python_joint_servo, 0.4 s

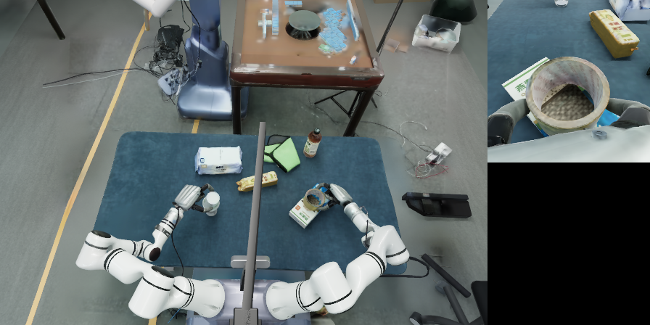R joints 32 -79 3 -53 -100 48 69, 440 -331 94, -1 81 -58, 100 1 1, 84, tips -6 79 140, -10 150 145, -19 82 91, -37 86 78, -52 84 64. L joints -28 -77 -8 -97 83 65 0, 383 154 192, 12 -74 -66, 98 -1 19, 59, tips -34 84 131, -33 133 157, -7 83 92, 3 93 75, 22 93 73. Camera -99 -2 1331, 51 1 -86, 2 -100 0
right.servo_j([0.550, -1.371, 0.061, -0.930, -1.740, 0.842, 1.204])
right.gripper.move(0.084)
right.move_thumb(-0.006, 0.079, 0.140)
right.move_index(-0.010, 0.150, 0.145)
right.move_middle(-0.019, 0.082, 0.091)
right.move_ring(-0.037, 0.086, 0.078)
right.move_little(-0.052, 0.084, 0.064)
left.servo_j([-0.496, -1.343, -0.133, -1.695, 1.456, 1.127, 0.003])
left.gripper.move(0.059)
left.move_thumb(-0.034, 0.084, 0.131)
left.move_index(-0.033, 0.133, 0.157)
left.move_middle(-0.007, 0.083, 0.092)
left.move_ring(0.003, 0.093, 0.075)
left.move_little(0.022, 0.093, 0.073)

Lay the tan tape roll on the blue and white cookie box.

right.servo_j([0.549, -1.399, 0.052, -0.888, -1.749, 0.853, 1.219])
right.gripper.move(0.062)
left.servo_j([-0.495, -1.362, -0.127, -1.659, 1.469, 1.129, -0.016])
left.gripper.move(0.057)
left.move_thumb(-0.034, 0.083, 0.131)
